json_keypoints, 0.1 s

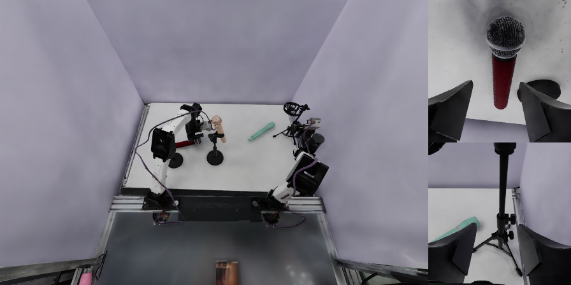R 411 -489 206, 100 -4 -1, -4 -100 0, 61. L 413 165 80, 2 -5 -100, -97 -26 -1, 66. Camera -168 -9 978, 51 2 -86, 1 -100 -1
{"right": {"points": [291.6, -484.7, 207.6, 413.1, -448.7, 206.4, 409.8, -530.1, 206.6]}, "left": {"points": [409.9, 170.7, 200.2, 371.2, 154.0, 80.0, 453.8, 176.3, 80.8]}}

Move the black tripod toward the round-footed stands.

{"right": {"points": [291.5, -487.4, 206.6, 413.2, -452.6, 205.0, 409.6, -532.9, 204.2]}, "left": {"points": [407.9, 168.8, 203.8, 365.1, 155.4, 84.4, 449.2, 175.9, 83.4]}}
